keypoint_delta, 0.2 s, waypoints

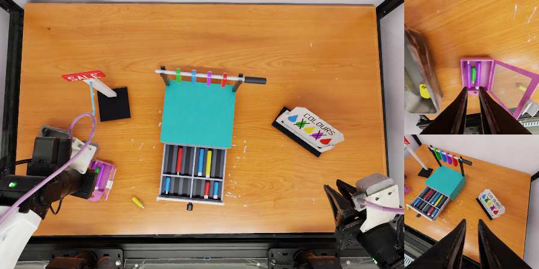R 258 474 -64, -25 72 65, 94 0 35, 18. L -297 689 -58, -1 100 3, 97 2 -26, 17. Camera 755, 2 100 8, 100 -2 0

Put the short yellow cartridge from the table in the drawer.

R500500500504500502496500499 L529464454493501511482497492
